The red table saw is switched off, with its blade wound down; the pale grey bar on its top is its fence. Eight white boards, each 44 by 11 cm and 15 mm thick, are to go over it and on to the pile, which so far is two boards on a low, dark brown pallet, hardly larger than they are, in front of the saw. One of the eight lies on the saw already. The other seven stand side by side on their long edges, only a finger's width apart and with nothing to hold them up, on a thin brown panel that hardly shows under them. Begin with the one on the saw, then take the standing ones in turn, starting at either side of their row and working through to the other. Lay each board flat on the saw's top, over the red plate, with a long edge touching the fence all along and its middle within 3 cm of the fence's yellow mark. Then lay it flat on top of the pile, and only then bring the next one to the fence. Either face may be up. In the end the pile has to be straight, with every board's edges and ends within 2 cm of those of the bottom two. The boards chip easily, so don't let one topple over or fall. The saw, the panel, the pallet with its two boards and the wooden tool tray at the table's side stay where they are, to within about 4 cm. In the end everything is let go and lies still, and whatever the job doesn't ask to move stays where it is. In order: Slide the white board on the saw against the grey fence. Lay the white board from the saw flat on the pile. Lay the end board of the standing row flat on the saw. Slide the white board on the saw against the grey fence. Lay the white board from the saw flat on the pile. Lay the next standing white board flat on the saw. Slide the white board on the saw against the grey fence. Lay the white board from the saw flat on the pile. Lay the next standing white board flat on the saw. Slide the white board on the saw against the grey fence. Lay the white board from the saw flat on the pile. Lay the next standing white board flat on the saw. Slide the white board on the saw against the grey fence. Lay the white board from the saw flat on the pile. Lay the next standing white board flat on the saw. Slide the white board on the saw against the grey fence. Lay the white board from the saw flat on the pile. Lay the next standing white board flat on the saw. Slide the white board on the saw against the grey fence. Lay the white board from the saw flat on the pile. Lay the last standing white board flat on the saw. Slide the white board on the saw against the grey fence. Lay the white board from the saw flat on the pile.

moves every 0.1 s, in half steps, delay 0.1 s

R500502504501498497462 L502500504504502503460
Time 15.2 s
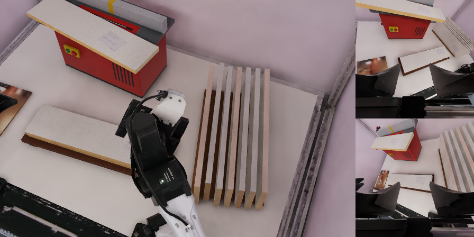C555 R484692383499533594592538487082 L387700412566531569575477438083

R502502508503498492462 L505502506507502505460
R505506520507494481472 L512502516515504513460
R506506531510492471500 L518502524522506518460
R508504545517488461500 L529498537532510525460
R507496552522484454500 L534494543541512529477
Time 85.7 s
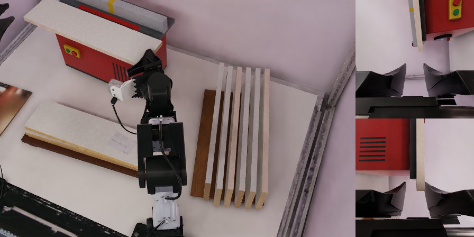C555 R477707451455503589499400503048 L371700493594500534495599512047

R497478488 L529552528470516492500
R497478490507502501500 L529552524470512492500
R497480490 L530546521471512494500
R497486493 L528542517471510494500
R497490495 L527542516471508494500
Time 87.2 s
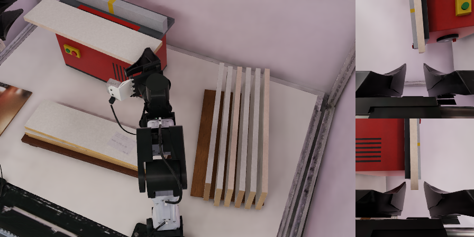C555 R477704449456500590499400500048 L376701499596499527498599511047

L509534505477500498500
L503520501484500499500
L500508500491500500500
hold
hold
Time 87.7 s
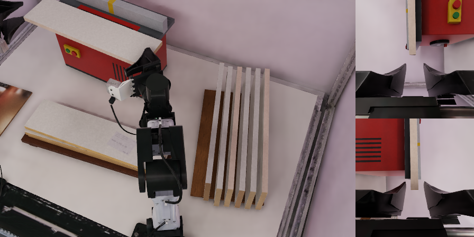C555 R477704449456500590499400500048 L377707500596501527499600497047

L499496498
L499494498507500501500
L499494498507500501500
L499494498
L499494498
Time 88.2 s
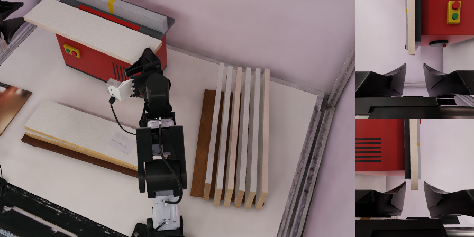C555 R477704449456500590499400500048 L377708500596501527499600497047

L499494498
L499496498
hold
hold
hold
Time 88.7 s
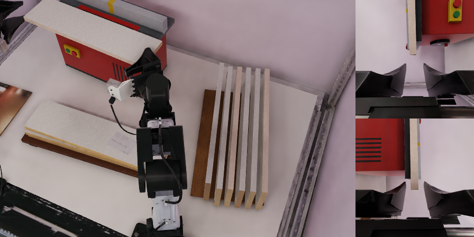C555 R477704449456500590499400500048 L377707500596501527499600500047

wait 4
L505502497
L512502497
L527502491
L541502489
L554502483
L557494484
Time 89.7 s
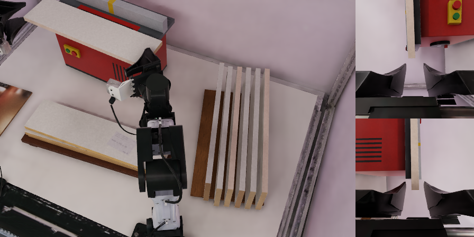C555 R477705449456500590499400500048 L382708499597501526499600500047

L544488486
L531486490
L515490495
L507494497
L504494498
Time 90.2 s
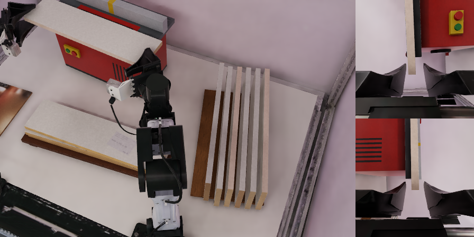C555 R477705449456500590499400500048 L388707498597501526498600501047

L505494496
R500500500497500499460 L505494496496500497460
R500500500499500498460 L505494496496500497460
R500500500499500498464 L505494496497500499465
R500496500500500500486 L505504496496500500485
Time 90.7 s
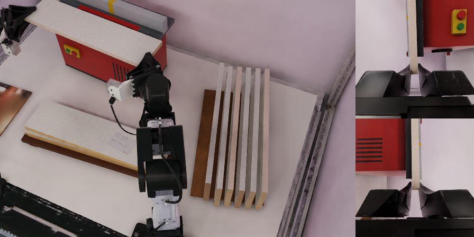C555 R477705449456501590499400500015 L387706498596501527499600500016

R500496500500500500486 L505502496498500501485
R500496500500500500486 L505502496498500501485
R501492502 L507496501
R503486505 L511492504
R510472515 L515476513
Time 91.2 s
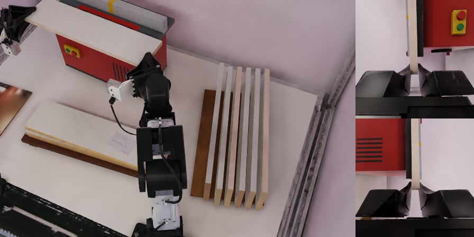C555 R477705449456501590499400500015 L387706498596501528499600500016

R516456524 L521462521
R522448536 L530454534
R527444542 L536448543
R524454546507498497490 L537456549508504498490
R523472549507498497490 L536474552508504498490
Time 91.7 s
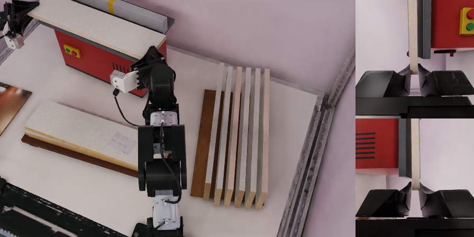C555 R481701455456503590501400504015 L391702503596503529498600496016

R517496541507498497490 L530500543508504498490
R511506532507498497490 L524508537508506498490
R506504522512498497490 L517504525512506497490
R503504516512498497490 L512506521512506497490
R503506516510500497490 L512508516510504497490
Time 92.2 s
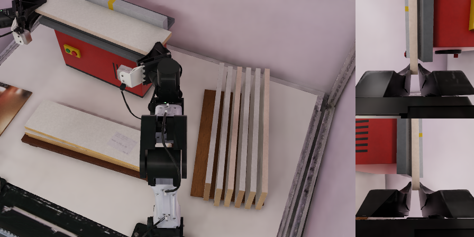C555 R484704459456503590501400504015 L394706507596503529499600496016

R502508514509500496490 L511512514508504498490
R502506513507500497490 L511510514506504499490
R501506511505500497490 L513510514506504499490
R500504509 L512508512504504500490
R502504508 L512508512504504500490
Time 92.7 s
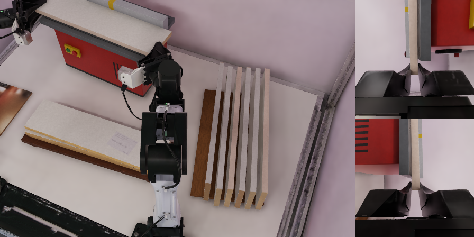C555 R484704460455502589500400502015 L394706508596502528499600498016

R502504508504500498533 L512508512504504500533
R502504508504500498533 L512508512504504500533
R500504509504500498530 L512508512504504500529
R501492506505500497500 L502506514
R501478502508500498500 L489500514
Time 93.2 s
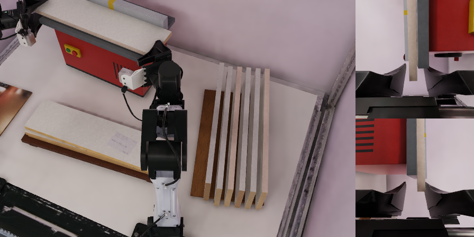C555 R484708461455504589500400504047 L398708508597502526499600497047

R500478500508500498500 L486494509
R500482500506500499500 L488492503
R492484493 L484494499
R483484484 L475496499
R483488484 L454494491
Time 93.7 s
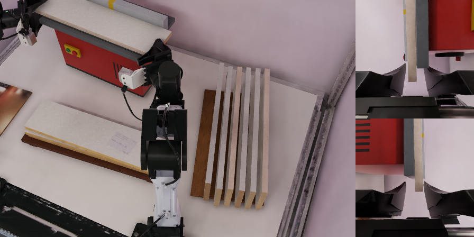C555 R484706461455501589500400501047 L397707509597501525499600499047

R490488485 L437492484
R491494486 L430492460500496500500
R494500487 L431490435
R494502487 L452488428497498499500
R494502487 L475476415502496499500
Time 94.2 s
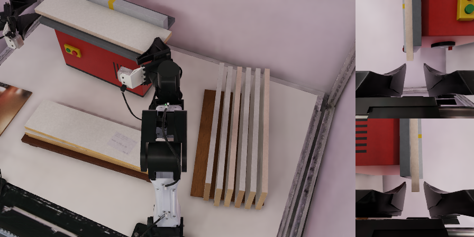C555 R483705460455500589500400500047 L386709506596502529499600498047

R495502489 L491478407504494500500
R495504494 L496490400500492500500
R498506496 L513490407502488499500
R500508500 L529492417502484499500
R500508500 L541500425500482500500
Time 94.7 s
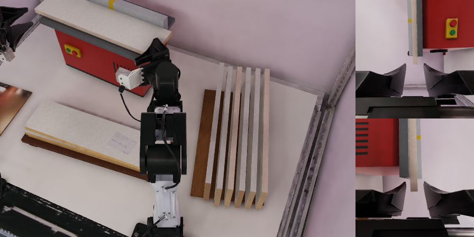C555 R482704459456500590500400500047 L384705488595501532499600501047

R500504500 L562504435495482498500
L570502447495480498500
R500504500 L574506456495476498500
R500504500 L545510474494478496500
L544512481492478497494
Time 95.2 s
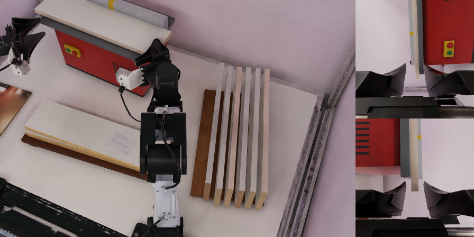C555 R482705459456500590500400500047 L400704476594501535498600502047

L548512488494476496494
L563512483494476496500
L554508479494482496500
L538506486494480496500
L522506496495480498500
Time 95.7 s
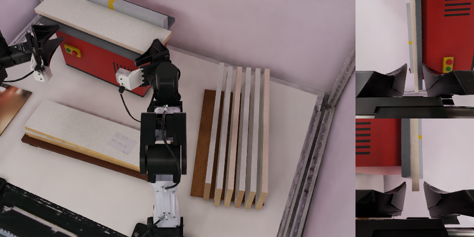C555 R482705459456501590500400501047 L412706473592501540498600501042

L524506495496482497500
L529506491496486497500
L523506493496488497500
L514506498496488497500
L512508501496488497500
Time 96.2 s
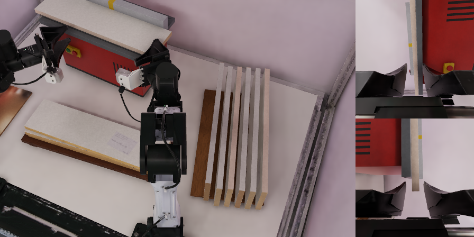C555 R482705459456501590500400501047 L418706472589501546498600501042

L513506500496490495500
L515506499496492495500
L515502499496492495500
L511498499498492496500
L505494502498494496500
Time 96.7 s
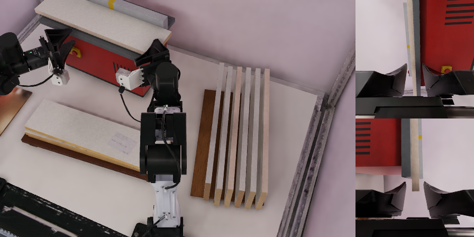C555 R482705459456501590500400501047 L421708471588503548497600500042

L501492502498494496500
L499492503498494496500
L499492503498496496500
L501492502498496496500
L503492501
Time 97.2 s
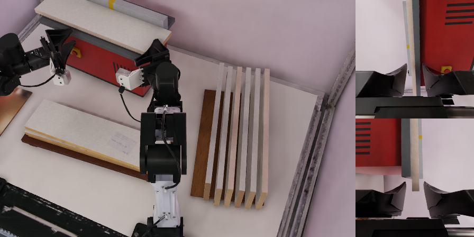C555 R482705459456501590500400501047 L421708472587503549497600500042

L502494499
L500496500
L500496500
L499496498
L499496498
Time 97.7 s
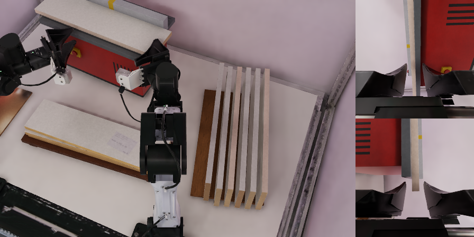C555 R482705459456501590500400501047 L422707472586502550498600498042

L499496498
L499496498
L499496498
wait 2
R500500500500500500460 L499498498502500499506
R500500500500500500460 L500498500502500499506
R500500500500500500465 L500498500502500499505
R500500500500500500486
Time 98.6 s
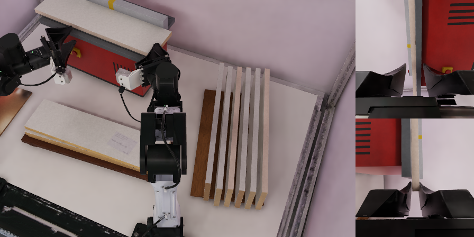C555 R482705459456501590499400501015 L422707472586501550499600499047

R500500500500500500486
R500500500500500500486 L500504500
R496496495500502500490 L500504500
R491492491500504500490 L500504500
R477484475500510500490 L500506500
R467474463500514500490 L500506500
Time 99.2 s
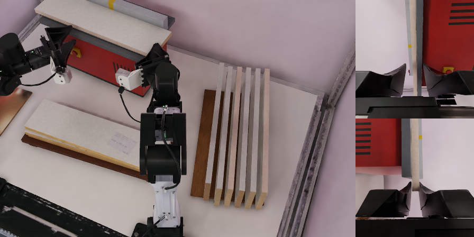C555 R482705458457501590499400501015 L422706472586501550499600500047

R453470449500522500490 L500506500
R446468444501526502490 L500506500
R438474441503528501490 L500506500
R436478440505530502490 L500506500
R460482459505524502490 L500506500
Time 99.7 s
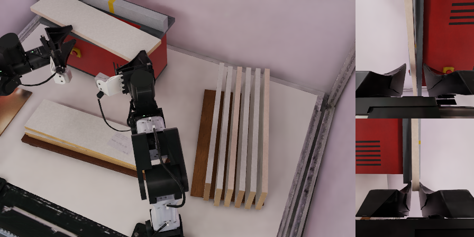C555 R470702447469504595498400503015 L422706472586500550499600500047

R467486465505524502490 L500506500
R475488470506524504490 L500506500
R471490467506524504490 L500506500
R484490476506520504490 L500506500
R491492482504520505490 L499506498
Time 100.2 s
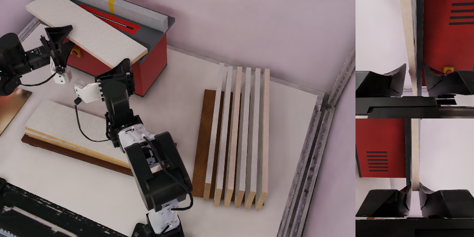C555 R461702441478503597498400503015 L422706472586500550499600500047

R493494486504518505490 L500506500
R490496485504518505490 L500504500
R491496486504516505490 L500506500
R495498489504516505490 L499504498
R497498495504514505490 L500504500
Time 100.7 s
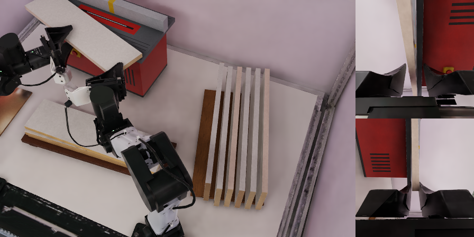C555 R457702437483503598498400503015 L422706472586500550499600500047

R498500496504514505490 L499504498
R496502497504514505490 L499504498
R496504497504514505490 L499504498
R500502500504512505490
R504500503504510505490
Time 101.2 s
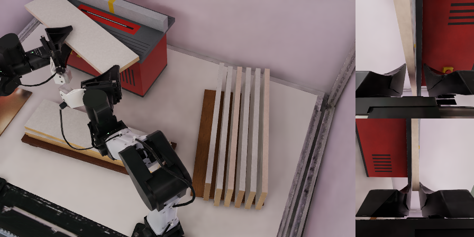C555 R455703435486503599498400502015 L422707472586501550499600500047

R506500504504510505530
R509498505504508505530
R507498505504508505527
R504496505504506505500
R502502504
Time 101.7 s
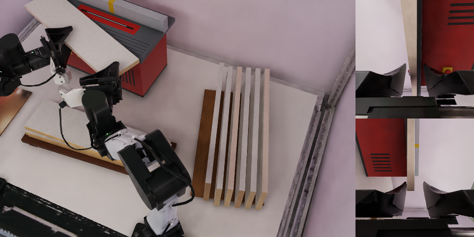C555 R456702435488501599499400501044 L422707472586501550499600500047

R497506504
R496502502
R496500502
R496498500
R496498500
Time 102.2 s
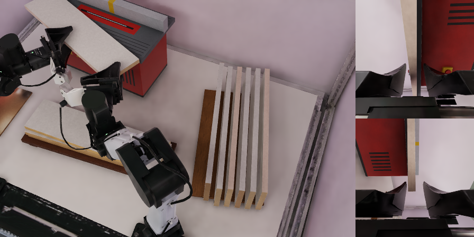C555 R456703436490501600499400501044 L422707472586501550499600500047

R496498500
R496498502
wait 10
R510502493 L496498495
R517502485 L492496488
R543502468498502501500 L489494486
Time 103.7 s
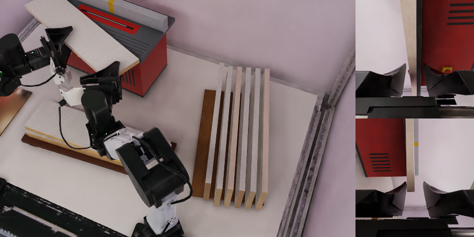C555 R456702436490500600500400500044 L421708471586502550499600499047

R568504452 L487486482
R565504455 L489480486
R576506459495504504481 L491484491502500499460
R578514465490506507481 L496490495500500500460
R591528459486508507486 L496496497500500500464
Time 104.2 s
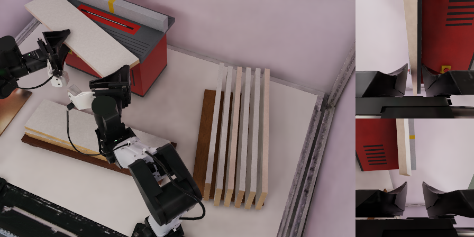C555 R466700429492498600504400498026 L420706469586501550499600500015

R570526466487506504500 L496498497498500501486
R568528472484508508500 L496498497498500501486
R570538475481508511500 L496498497498500501486
R589546473476512514500
R600542468475516521500
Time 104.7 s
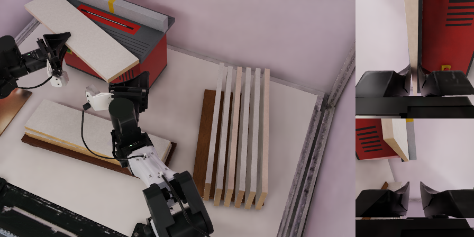C555 R481698424499502600512401502026 L420706469586501550499600499016

R597544467472516525500
R578548474473514522500
R576548477471516527500
R575540480470518534500
R577530481470522539500 L498488501504500498490
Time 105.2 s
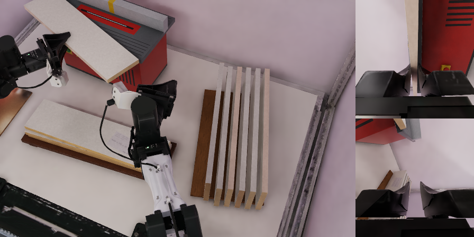C555 R498702420510515598527405512026 L420706469586501550499600499016

R576524479472524542500 L500476500507500497490
R561530480472524542500 L498444496516500492490
R555540480470522543500 L497416495523500489490
R537542484474516534500 L496410495525498488490
R531542485474516530500 L495382494534498484490
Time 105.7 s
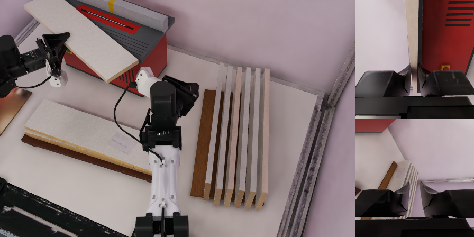C555 R511702418521530593551416515026 L419706468586503550498600498016

R524538486478514528500 L494354492543498479490
R519528489484512521500 L495354494543498479490
R525522488484514521500 L493326490552498475490
R516520488487510515500 L495328494552498475490
R513516489490506511500 L496330495552498475490
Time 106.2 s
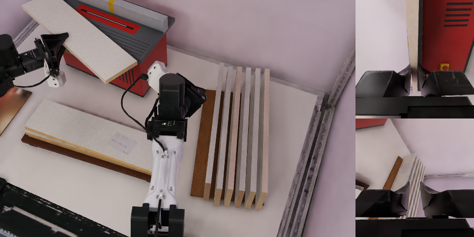C555 R515706418523541588563425518026 L419705467586504550497600498016

R508514489494504505500 L496334497551498473490
R505512491495502503500 L496342497550498474490
R507508492 L496344497548498475490
R507508492 L496344497548498475490
R506506495 L496350495546498476490
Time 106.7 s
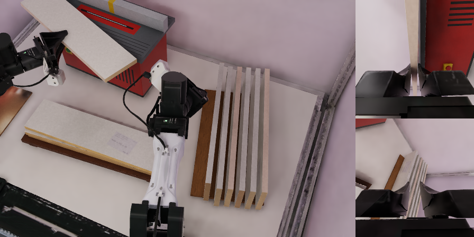C555 R515707417523543587565426519026 L419702467586502551498600500016

R505504496 L495366494542498477490
R510506497495506509500 L490370485542498477490
R519508498490512516500 L490378478541498478490
R524508499486516522500 L487380473539498479490
R516506501489512519500 L490400478531498481490
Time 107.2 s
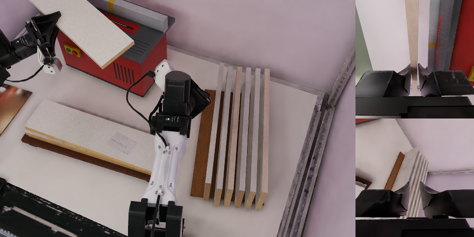C555 R519707417525547584570431518026 L418682466586485549506598519016

R513514498488512521500 L484398468528494480490
R513520496485514525500 L479400457523490478490
R516518497483516526500 L477406453519490480490
R520518499482520531500 L475420439507484477490
R516522497481522534500 L474440432491480477490
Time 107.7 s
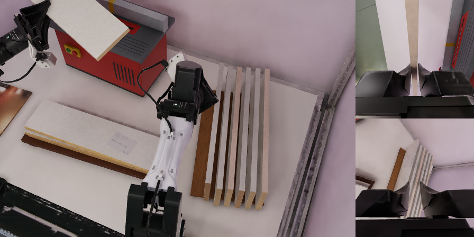C555 R522709417526556579579441516026 L416667459583472548514594530016

R511522495483518528500 L479470452485480483490
R509528496480520532500 L485502454471478485490
R508530494477520535500 L490534465457474489490
R513530498477524540500 L501568466442470495490
R512534497474528543500 L511584459435474498490
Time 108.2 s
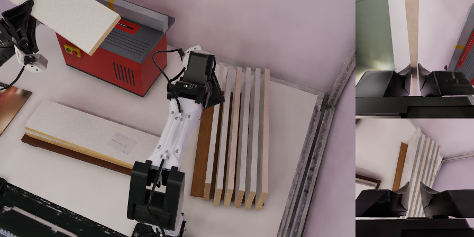C555 R526711418525568569590458510026 L414656443575466557522594527016

R505540493473526542500 L513592463436472502490
R500542491473526542500 L513594467439468507490
R495536489478520533500 L506574484453470505490
R492536488480518532500 L506570480459470506490
R493536490482518531500 L510572475461470507490
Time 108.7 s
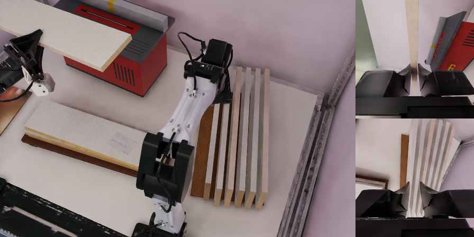C555 R530717419518582554598481497026 L417669429570491571516599497016

R495534494483516528500 L517574470463472511490
R495540494483514526500 L528582458467476514490
R492542493486512522500 L528590453468474517490
R490542494487510519500 L525592450472470520490
R491538495492506515500 L525592446476470520490
